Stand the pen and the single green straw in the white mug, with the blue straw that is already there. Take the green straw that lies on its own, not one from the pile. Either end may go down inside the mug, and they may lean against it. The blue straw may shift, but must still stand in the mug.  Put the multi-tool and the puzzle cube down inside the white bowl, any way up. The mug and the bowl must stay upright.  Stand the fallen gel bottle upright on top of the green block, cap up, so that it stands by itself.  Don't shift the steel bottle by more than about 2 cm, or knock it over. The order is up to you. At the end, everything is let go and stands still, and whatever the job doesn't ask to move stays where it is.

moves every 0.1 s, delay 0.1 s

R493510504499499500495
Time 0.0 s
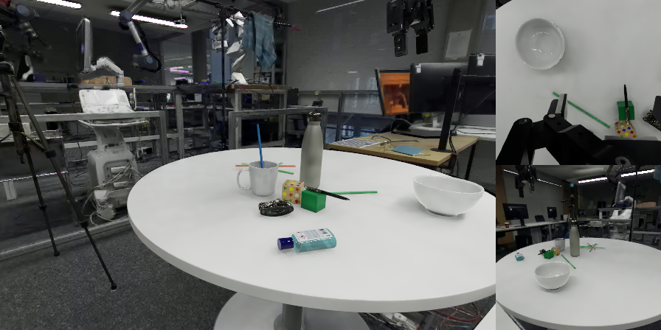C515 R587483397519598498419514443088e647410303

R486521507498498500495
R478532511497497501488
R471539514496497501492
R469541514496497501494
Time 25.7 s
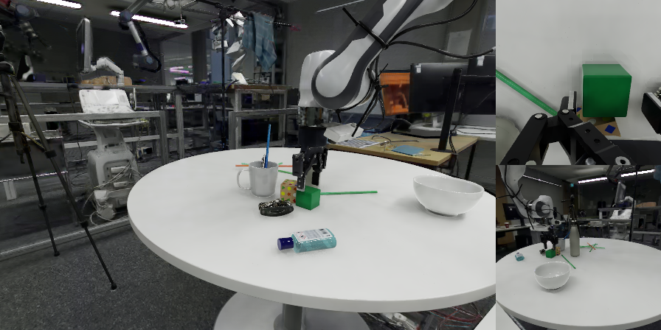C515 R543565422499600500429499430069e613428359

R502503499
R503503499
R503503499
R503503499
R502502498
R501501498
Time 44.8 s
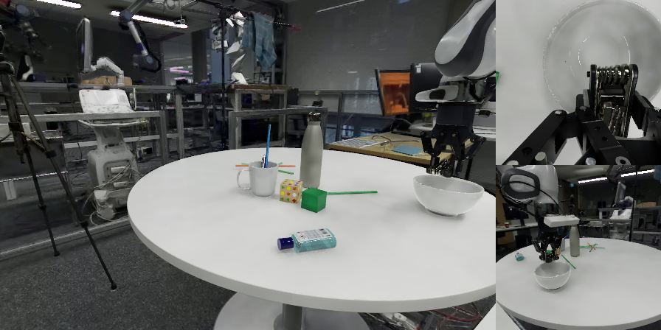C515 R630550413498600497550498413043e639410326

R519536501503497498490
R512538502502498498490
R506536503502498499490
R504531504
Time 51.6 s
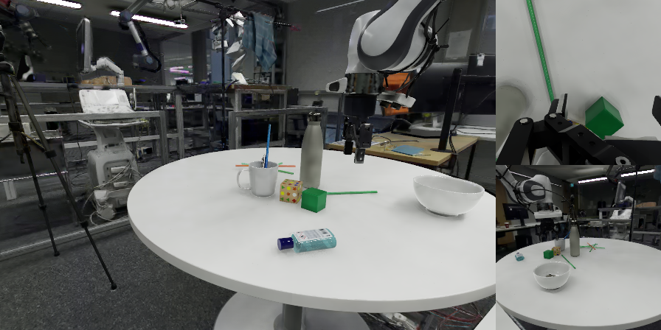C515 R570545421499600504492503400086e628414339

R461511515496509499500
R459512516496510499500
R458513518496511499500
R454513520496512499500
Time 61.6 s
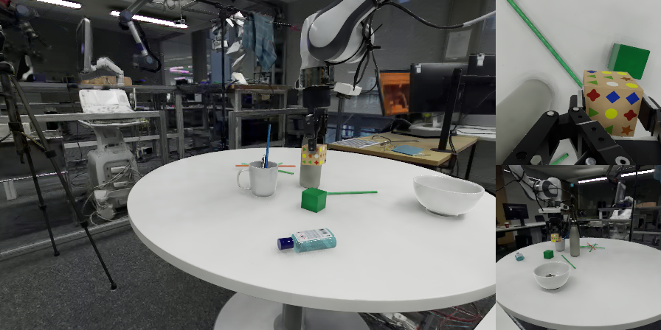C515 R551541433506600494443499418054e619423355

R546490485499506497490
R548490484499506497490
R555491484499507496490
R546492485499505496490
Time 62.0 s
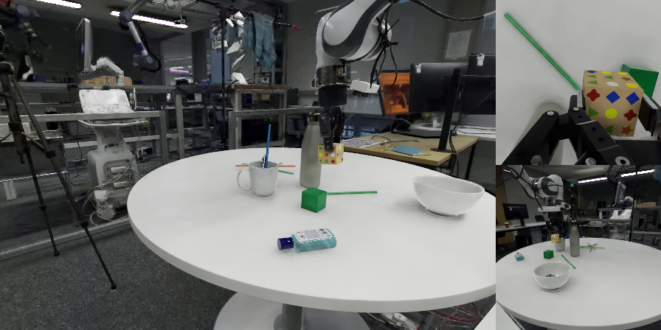C515 R563540432508599492438499422054e622420351

R547492485499505496490
R549492483498506497490
R554492482497507496490
R545492484498505497490
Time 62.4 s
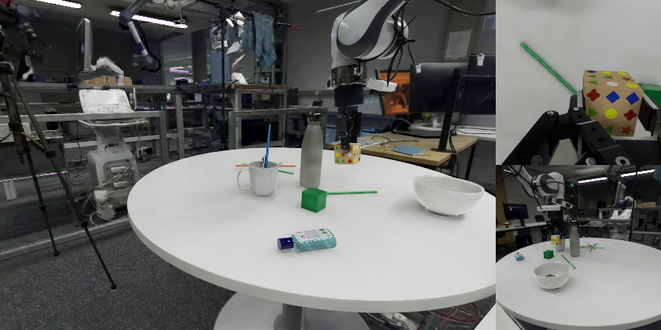C515 R574540431509599491434499425054e626417348

R547492483498506497490
R548492482497506497490
R554493481497507496490
R544493483497505497490
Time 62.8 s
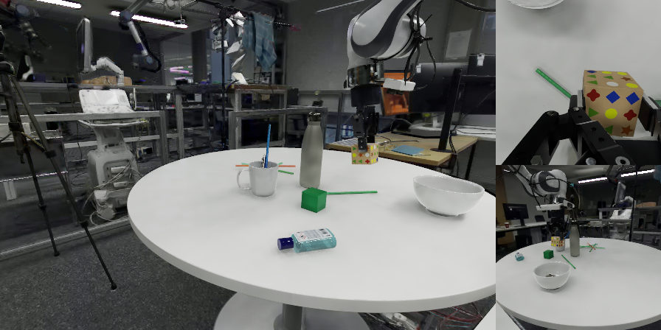C515 R586539429511599488429499429054e629415344

R545494482497506497490
R547494482497506497490
R552495481497507496490
R542495482497505497490
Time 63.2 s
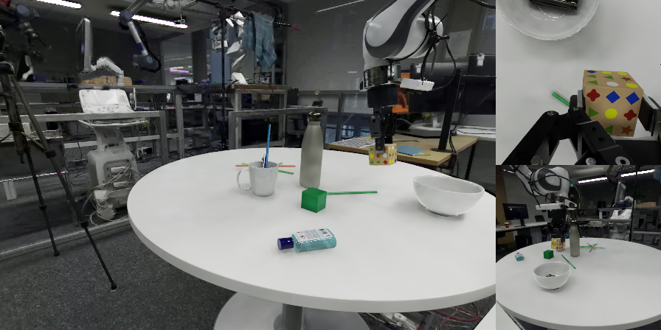C515 R598540428512598486425499434054e631414342

R544496482497506497490
R546497482497506497490
R552499481497507496490
R542497483497505497490
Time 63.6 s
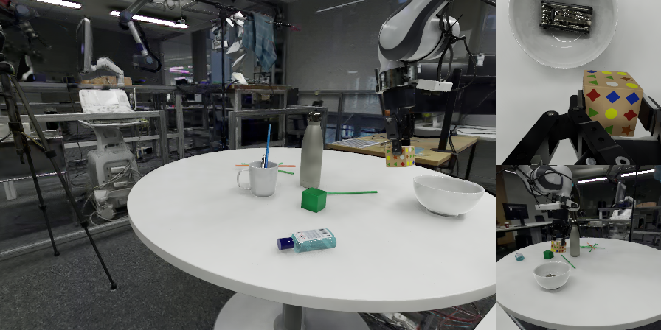C515 R609541426512598483421499439054e634413340

R543500483497505496490
R545502483497505496490
R550504482497506496490
R544513484497505496490
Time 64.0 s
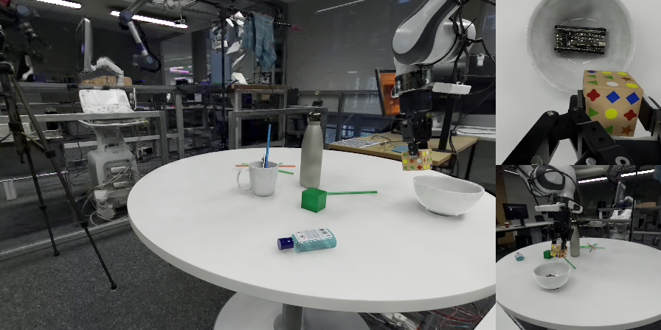C515 R620543424512597479417498444054e636413340

R534519486498503496490
R523523489499501497490
R515524492
R511519494
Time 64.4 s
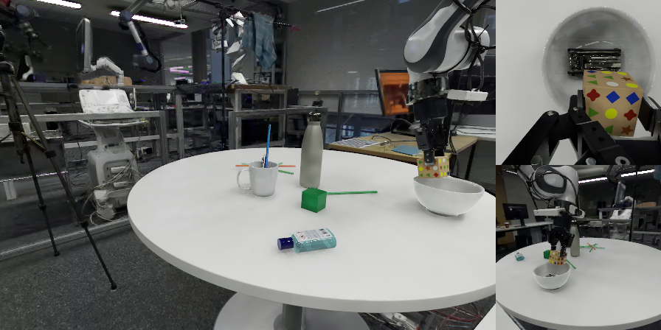C515 R629548422512596476415498447054e637413341

R510516496
R509513497
R509512498
R508511497
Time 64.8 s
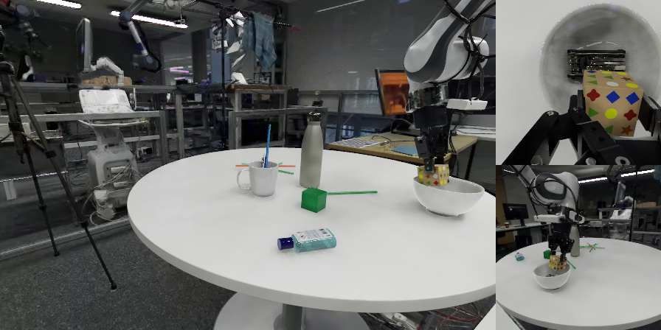C515 R629553421512596476415497447054e637414344

R508511497
R508511497
R508511497
R509508497
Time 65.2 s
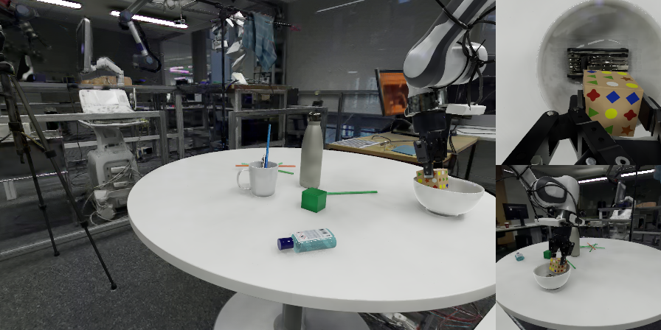C515 R629556421512596476415497447054e637415346

R509506496
R509503496
R508501496
R508500497501500497490
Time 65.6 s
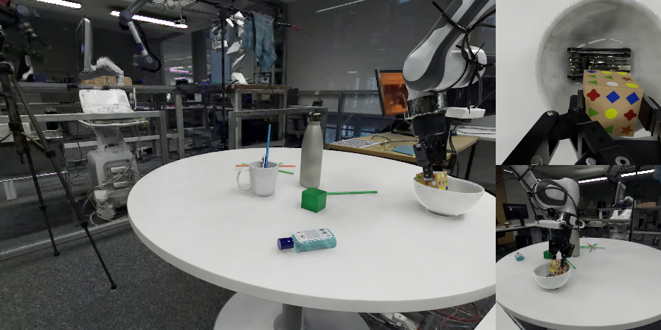C515 R629557421512596475415497447054e636416348

R508500497501500497490
R506500497
R504500497
R501499497
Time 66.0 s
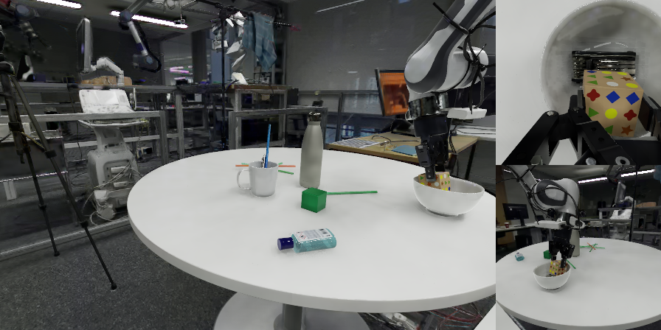C515 R631558421514596476416499446054e637416348

R500498498
R499497499
R499497499
R499497499
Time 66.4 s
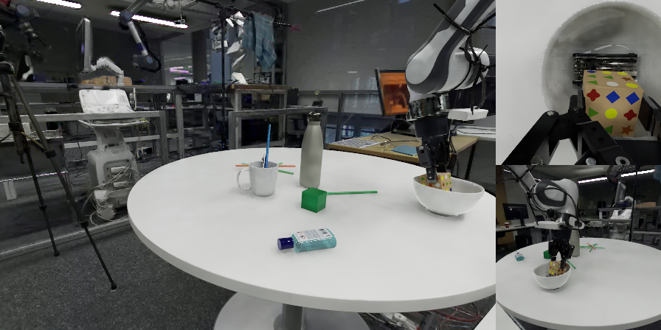C515 R632558421515596476415500447054e637416348

R499498499
R499498499
hold
hold
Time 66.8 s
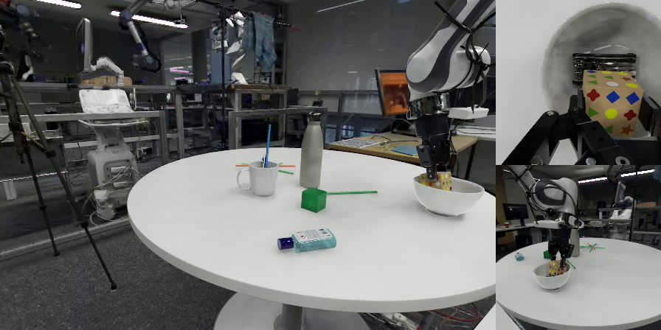C515 R631557420515596477415500447054e637415347

hold
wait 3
R500500500500500500514
R500500500500500500514
R500501500500500500514
